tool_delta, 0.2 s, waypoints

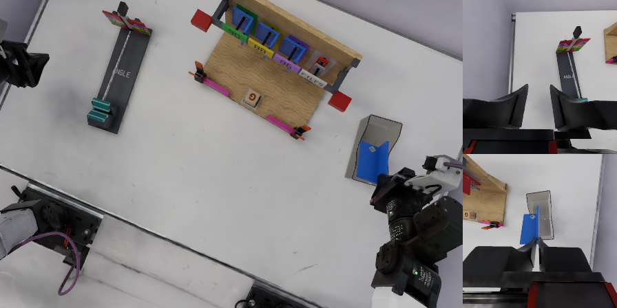R 321 713 -26, 21 68 70, 92 9 -37, 5. L -419 708 241, 36 50 79, 91 0 -41, 51. Camera 865, 0 100 3, 100 0 0

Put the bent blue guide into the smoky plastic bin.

R538516512496514497495 L500500500500500500499
